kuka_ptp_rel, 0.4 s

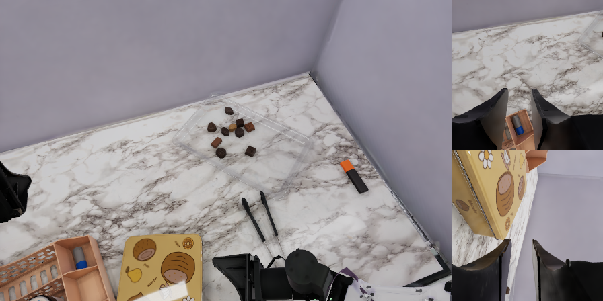R joints 42 81 11 53 -28 -96, 230 -35 116, 32 91 -25, 14 22 97, 24. L joints -6 85 88 -29 5 2, 435 251 336, 89 -17 -42, -19 -98 1, 30. Camera 122 -9 765, 50 -18 -85, -33 -94 0

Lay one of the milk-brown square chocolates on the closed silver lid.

R: PTP_REL {A1 0.12, A2 -9.05, A3 7.11, A4 -18.56, A5 0.29, A6 11.34}
R: GRIP(24.2)
L: GRIP(30.0)
